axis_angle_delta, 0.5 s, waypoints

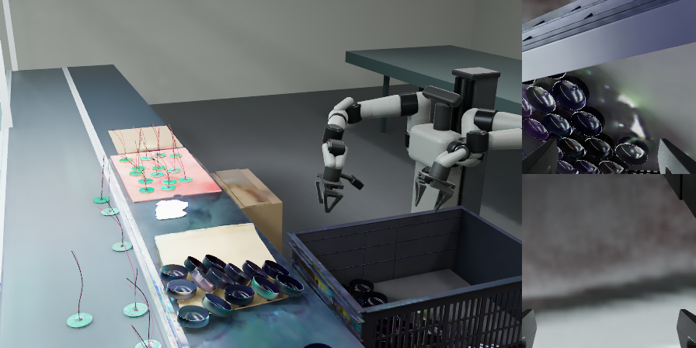R 528 68 49, 19 -3 -98, 24 97 1, 79. L 316 318 111, 35 2 -94, -86 41 -31, 57. Base. Camera 1403 1681 822, -35 -87 -34, -93 37 0

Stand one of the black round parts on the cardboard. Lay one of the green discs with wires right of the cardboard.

right position: 1.3 1.9 1.1; rotation: -0.13 -0.13 0.98 5.6; gripper: 7.9
left position: -0.6 2.0 0.3; rotation: 0.13 -0.64 -0.76 3.1; gripper: 4.9
